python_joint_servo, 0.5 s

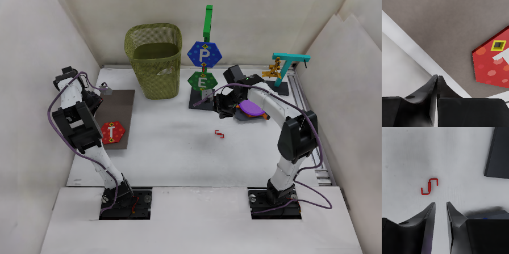R joints 25 103 90 -58 -26 -61, 334 -93 139, 5 52 -85, 100 -1 6, 17. L joints 27 115 100 -67 7 62, 353 494 101, 16 -6 -99, -58 -81 -5, 0. Camera -190 44 943, 50 -1 -87, -1 -100 0
right.servo_j([0.439, 1.800, 1.564, -1.007, -0.459, -1.065])
right.gripper.move(0.017)
left.servo_j([0.463, 2.009, 1.741, -1.165, 0.125, 1.088])
left.gripper.move(0.000)

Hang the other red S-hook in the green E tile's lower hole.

right.servo_j([0.635, 1.944, 1.512, -1.061, -0.079, -0.917])
